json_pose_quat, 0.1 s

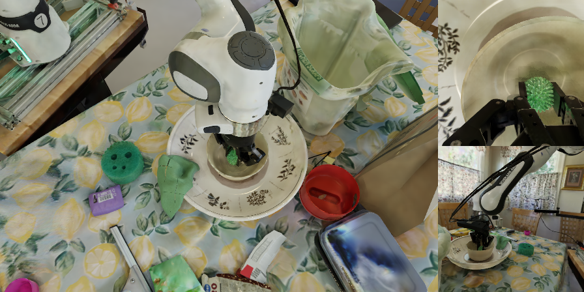R 639 -47 42, -1 -4 -100, 98 -21 0, 32. Camera 748 -330 702, -21 39 -89, 88 48 0
{"arm": {"position": [0.639, -0.047, 0.042], "rotation": [0.014, 0.779, 0.627, -0.015], "gripper": 0.032}}

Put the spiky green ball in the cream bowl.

{"arm": {"position": [0.640, -0.042, 0.040], "rotation": [0.002, 0.782, 0.623, -0.008], "gripper": 0.000}}
